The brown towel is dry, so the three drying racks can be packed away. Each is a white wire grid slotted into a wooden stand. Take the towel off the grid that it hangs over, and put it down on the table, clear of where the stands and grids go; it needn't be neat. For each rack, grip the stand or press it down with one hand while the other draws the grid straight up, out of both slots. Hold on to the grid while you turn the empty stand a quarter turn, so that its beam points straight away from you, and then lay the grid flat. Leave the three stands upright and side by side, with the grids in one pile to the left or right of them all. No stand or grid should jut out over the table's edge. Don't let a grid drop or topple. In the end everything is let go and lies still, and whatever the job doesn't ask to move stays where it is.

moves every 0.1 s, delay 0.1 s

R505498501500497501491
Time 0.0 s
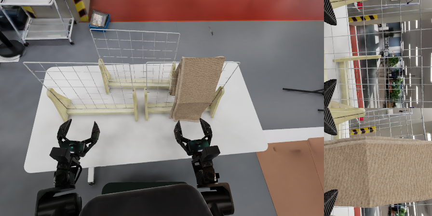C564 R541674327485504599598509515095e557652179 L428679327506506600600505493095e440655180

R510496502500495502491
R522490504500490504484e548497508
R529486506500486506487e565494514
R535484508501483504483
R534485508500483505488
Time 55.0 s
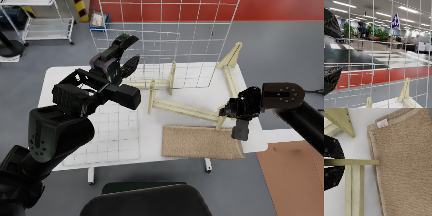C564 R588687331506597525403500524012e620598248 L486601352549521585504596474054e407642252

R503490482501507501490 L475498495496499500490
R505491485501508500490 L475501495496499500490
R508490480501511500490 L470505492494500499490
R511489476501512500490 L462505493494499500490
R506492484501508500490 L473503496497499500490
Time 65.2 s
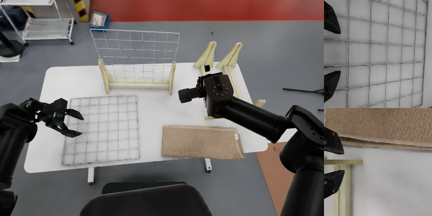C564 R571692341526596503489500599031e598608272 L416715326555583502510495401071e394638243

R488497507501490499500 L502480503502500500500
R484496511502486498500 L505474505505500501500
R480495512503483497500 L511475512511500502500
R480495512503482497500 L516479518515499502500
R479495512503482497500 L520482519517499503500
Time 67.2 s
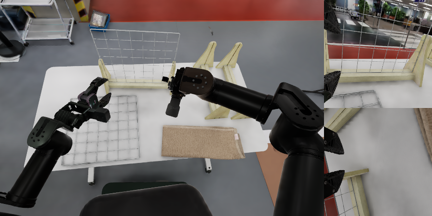C564 R532685366509589546403498524031e586597282 L451676367539535585506591460071e403650228

R494500517502486498500 L522487520516499502500
R496501513501489498500 L519490517513499502500
R498500511501492499500 L515491514511500502500
R500500507500496499500 L508497508506500501500
R502500504500498499500 L507497506504500501500
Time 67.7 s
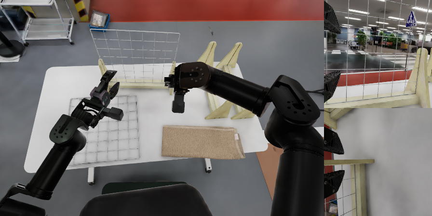C564 R528685372501587549400499503031e581595285 L460670376537513592502599485071e410652234

R500500502 L507495507506500501500
R500500502 L508495507506500501500
R500500502500499500500 L507498506504500501500
L506497505504500501500
R501500502500499500500 L505497505504500501500
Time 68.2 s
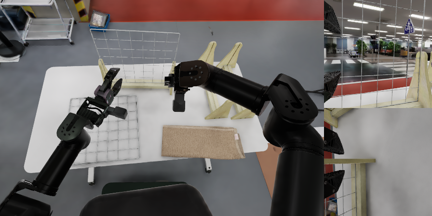C564 R527685373500587549400499501031e580594285 L463667379537505593501600494071e413653237

L503500503
L503499503502500500500
L504498504503500500500
L505499503
L503500501
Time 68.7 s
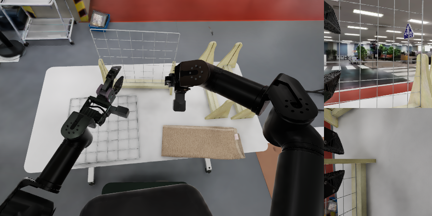C564 R528685374500587549400499500031e580594285 L465666381537501593500600499071e415653239

hold
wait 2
R500502505 L502500505
R500503510501499500500 L504500510
R500505518 L507500519
R500507521 L508500523
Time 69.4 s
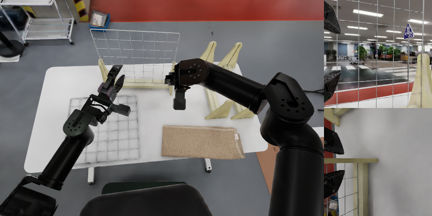C564 R527685377499587549400499499031e577595286 L466666384537501593500600499071e417652242

R500506517501501499500 L506498519501499500500
R502506515 L505499516
R501506513 L506501514
R502505512 L505500512
R502504510 L504499510
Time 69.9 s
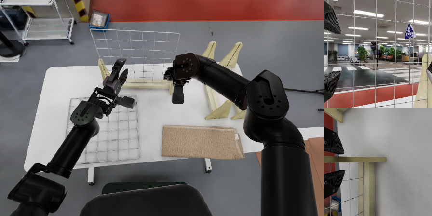C564 R527688385499587550400500499031e567596289 L469666392536500593500600500071e422650250

R502503507 L503500507
R501503506 L502500506e498494508
R501504506 L503501506e497494509
R501504506 L502500506
R502503506 L502500506
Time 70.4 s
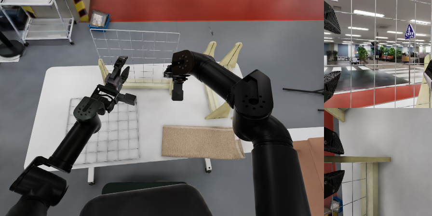C564 R527689389499587550400500499031e560597289 L471666396536500593500600500071e423647254

R502502503500500500468 L501500504500500500460
R501502501500500500468 L501500501500500500460
R501502500500500500478 L501501500500500500466
R500502499500500500488 L501502500500500500477
R500502499500500500488 L501501499500501500477
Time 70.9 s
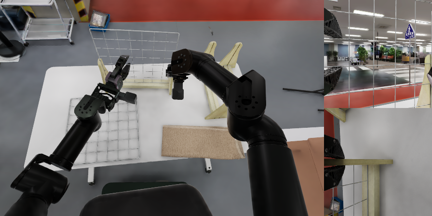C564 R527689391499586550400500499012e557598290 L471665397536500593500600500053e423646256

R500502499500500500488 L500502499499501500477
R500502499 L500501499
L500501500
hold
hold
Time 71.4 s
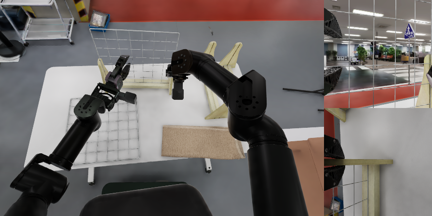C564 R527689391499586551400500499012e558598290 L471666397537500593500600500053e423646256

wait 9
L500497500
L500494500
L500481500
L500468500
L501450501503500499490
L501441501503500499490
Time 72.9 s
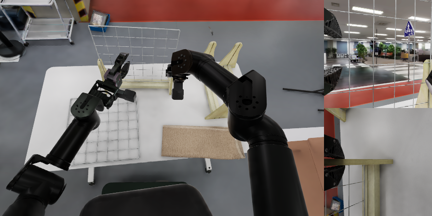C564 R527689391499586551400500499012e558598290 L471660397537503593499600497053e421646255

L500435501503500499490
L500433501503500499490
L500432501504499499490
L500432501504499499490
L499433501503500499490e493488512
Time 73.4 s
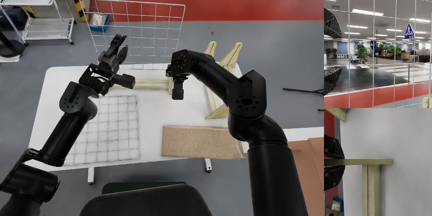C564 R527689391499586551400500499012e558598289 L471634397536504593499600497053e417644257

L499431501504500499490
L499439500504500499490
L499448500503500499490
L497465501
L497477501503499499490
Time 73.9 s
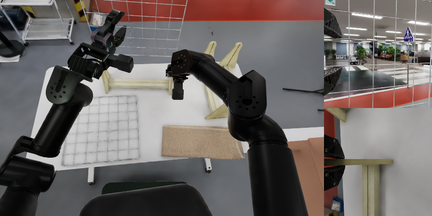C564 R527689391499586551400500499012e558598289 L472610397537502593499600498053e416639262

L497489500
L498490500
L498490500
L498491500
L498491500
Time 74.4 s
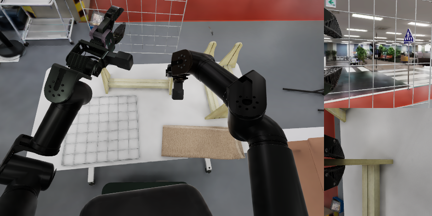C564 R527689391499586551400500499012e558598289 L472608397537502593499600498053e416638262

L499493500
L499495500
L499497500
hold
hold
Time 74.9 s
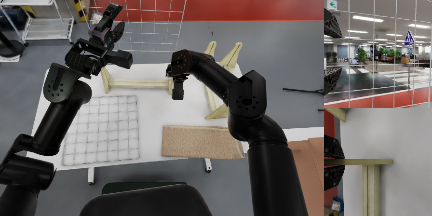C564 R527689391499586551400500499012e558598289 L471606397536500593500600500053e415638262

hold
R500498498500501500490 L495497494499499500490
R500495498 L491495488498499500490
R501490495500505500490 L484493480496499500490
R502486493500508500490 L479492474494498500490
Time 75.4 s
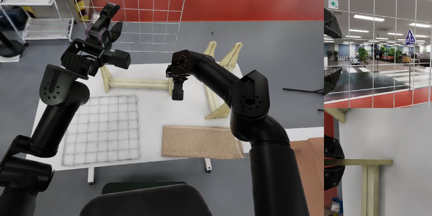C564 R528689389501587550400500501012e560598289 L469604394535503593500600497053e413638261

R503483495501508500490 L478489473495498500490
R503483495502510501490 L479492474495498500490
R502483494502512502490 L476495474494498500490
R500485492502512502490 L476495473494498499490
R498488496502508501490 L483496482497499499490
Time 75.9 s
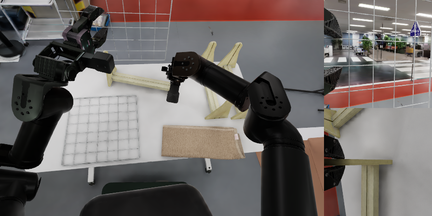C564 R531685383511587548402501520012e569597288 L457600381532513594500599486053e405639254

R499489496502508501490 L482500483496499500490
R503489494502511501490 L476504479493499500490
R504489492502512501490 L471501477494499500490
R500490496501508501490 L480501485496499500490
R500491497501508502490 L480504485495499500490
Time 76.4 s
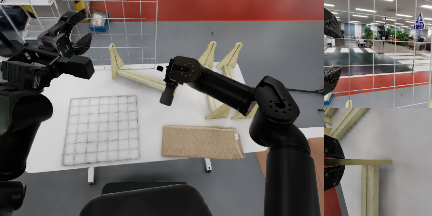C564 R533684377519587546407502536012e574599287 L446600371531521593501598478053e398638247

R504491496502512501490e504507497 L476508481494500499490
R504492493502513501490e504509497 L468507479494499500490
R500493496502508502490 L478507486495499500490
R501492497502508501490 L479507486495499500490
R506492495502512500490 L476512482493500500490
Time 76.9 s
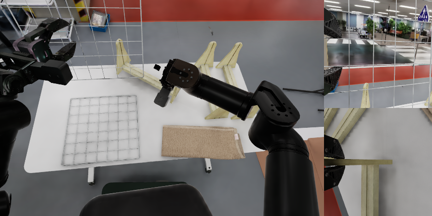C564 R534683372526587542414501552012e575602286 L435602363530529591502595469053e392637240

R504493494502512501490 L469513481493499500490
R501493497502508501490 L479510487495499500490
R502493497502509501490 L480512487494499500490
R504493495502511501490 L478517483492500499490
R504493494502512501490 L471519481492500499490
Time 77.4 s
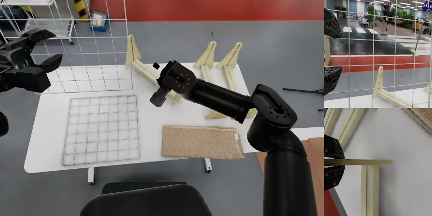C564 R538683367534587536426501567012e575604285 L424608355530539587503591458053e387636232

R501493498502508500490 L479514487494500500490
R501493498502508500490 L481517488494499500490
R504493494502512501490 L482524484492500499490
R506494492502513501490 L477529482490500499490
R502494497502508501490 L484519489493499500490
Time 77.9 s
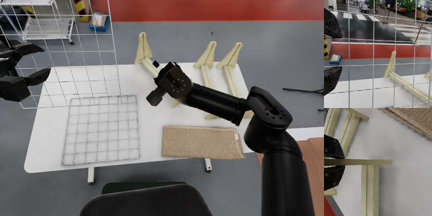C564 R540683362540587529439501580012e574606285 L414617347531549581504585447053e385636225

R502494497502508501490 L488521490493499500490
R505493493502512500490e495493503 L490529486491500499490
R505494491502513500490e494492504 L488535483489500499490
R503492497502507500490 L492524489493500499490
R505493496502508500490 L496524491493500499490
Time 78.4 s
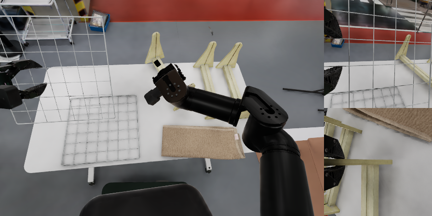C564 R543683356545587522454502589012e572606285 L407629340531560574505577436053e385636219

R508494491502512500490 L498532488491500499490
R508496488502513500490 L498538486489500499490
R504496493502508500490e498487504 L499528490492500499490
R505498491502508501490e499485504 L501527491493500499490
R509495489503509499490 L502532490492501499490
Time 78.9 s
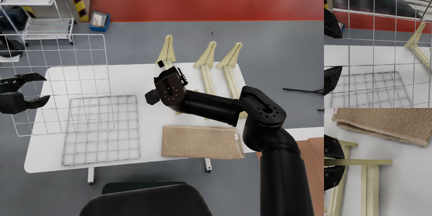C564 R546684348548587513471502596012e572605286 L406641336532568566506568427053e385637216

R510498487502510500490 L502534489491501499490
R508499490502508500490 L502528491492500499490
R507500493502507500490e499489503 L502523492494500499490
R505501494502505500490e497486504 L502519493495500499490
R504496500503503499490 L502517495496500500490
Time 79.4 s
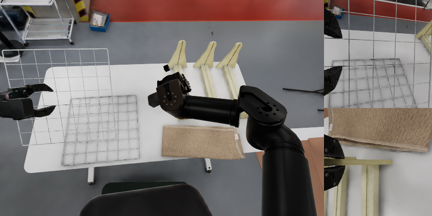C564 R550687340549587506485502599012e572603286 L407654332533575558507559420053e386638214

R503497501502503500490 L502514496496501500490
R502498500502503500490 L502512496497501499490
R502498500502503500490e497489503 L501509496
R501500502e495488504 L501507497498500500490
R501499504 L501505498
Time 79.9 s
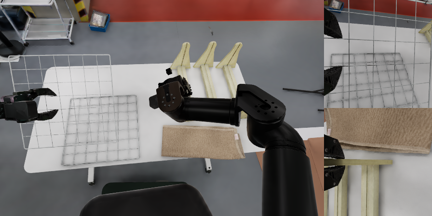C564 R551689338550587504489501599012e571601287 L407659330533577555507556417053e386638213

R501500504 L501504498
R501499503 L501502499
R501498503 L501502499
R500498503 L501502499
R500498503e497494502 L501502499
R500498503e497494502
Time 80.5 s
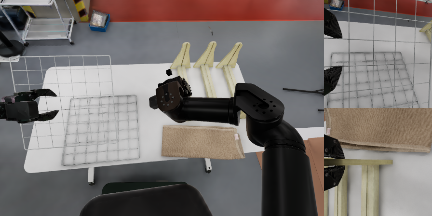C564 R552689338550586505489501599012e570600287 L407659330533577554507555417053e386638213

R501498502
R501498502
R501498502
R501498502
R501498502
R501498502
R500498502
R500498502
R500498502
R500498502
R499498502501500500520 L503507499497500499490
R499499502501500500520 L506514499494500499490
R499500501500500500517 L511523499491500499490
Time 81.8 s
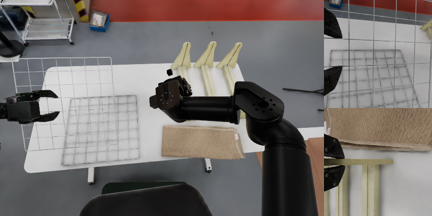C564 R552689339550586505490500599019e570599288 L408662329533579551507552415053e386638214

R499501499499500500508 L515529499488500499490
L515530499488500498490
R499497499 L515529500489500499490
R499494499 L515531499489500499490
R500492500e499488502 L516532499489500498490
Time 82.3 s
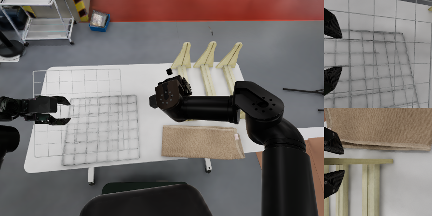C564 R552688339550586505490500599031e570598288 L415677328535587534508534406053e386638222

R501495500e499489502 L510521500492500499490
R500488502 L510520501492500499490e501498514
R500483500 L512527501491500499490e503498517
R500480501 L514533499489500499490
R501487501 L511522500493500499490
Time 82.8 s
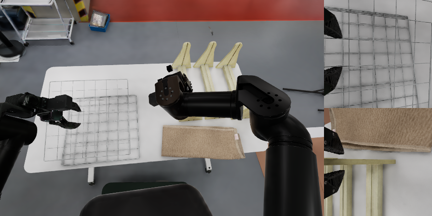C564 R551683339550586505490500599031e570593288 L420691327536591518509516402053e389638229

R500486500 L510521501494500499490
R501481499 L511528500492500499490
R500477501e500476501 L514534499490500498490
R501485501e498480501 L509520501494500499490e505498515
R500481503 L506517501495500500490e503497512
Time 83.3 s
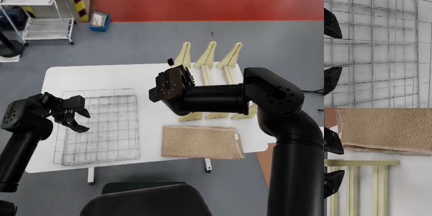C564 R551674338550587504490501600031e571586289 L426706326538592505509502400053e395641237

R500478500 L504519501495500500490
R499477501 L507520500496500499490
R501488501 L504510501
R501491500 L502505502
R501490499e498484499 L501504502
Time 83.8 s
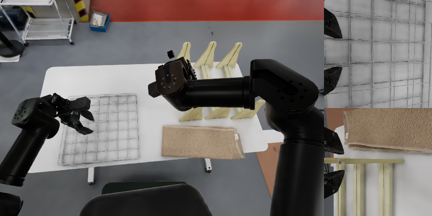C564 R550666339550586505490500599031e571579288 L428713326538592499509496400053e397641241

R500488500e497482499 L502504501
R500488503 L502503501
R500491501 L502503501e498497503
R500493500 L501502501e498496503
R500493500 L499502501
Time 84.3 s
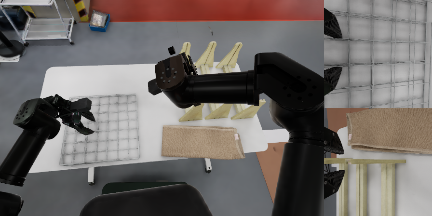C564 R550661339550586505490500599031e570573288 L428715326539592500509496400053e397641242

R501493499 L500502502
R501495499
R501498500e498492499 L501501500499500500519
Re497493499 L501501499499500500519
R501498502 L501501500500500500516
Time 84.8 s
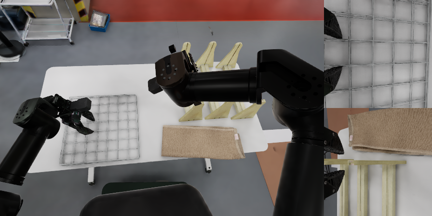C564 R550659338550586505490501599031e570571287 L428716326538592499509496400059e397640242

L501500500500500500508
hold
hold
hold
hold
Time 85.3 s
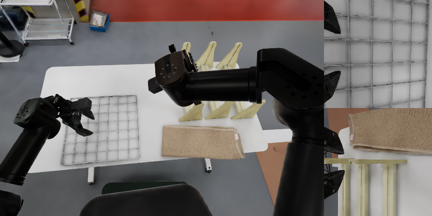C564 R550659339550586505490500599031e569570287 L428716326538592499509496400071e397640242

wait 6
L500494500
L500489500
L497476500
L495465498
L492454494
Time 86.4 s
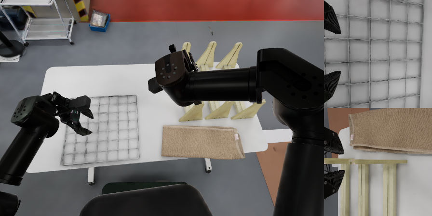C564 R550659339550586505490500599031e569570287 L428709325538592498509495401071e394639241

L489449489
L487448488e472475488
L487449487e470470489
L488461490
L492472494
